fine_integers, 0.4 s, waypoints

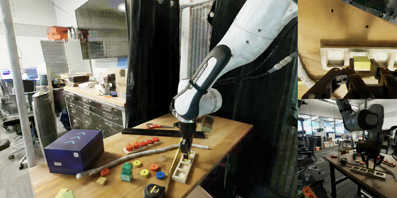R 446 -83 44, -2 0 -100, -34 94 1, 31. Camera 93 461 471, 71 -65 -25, -68 -73 -5
44590,-8250,4381,5335,-30781,-55,3079

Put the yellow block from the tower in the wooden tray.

44948,-8374,4309,5354,-30897,91,2
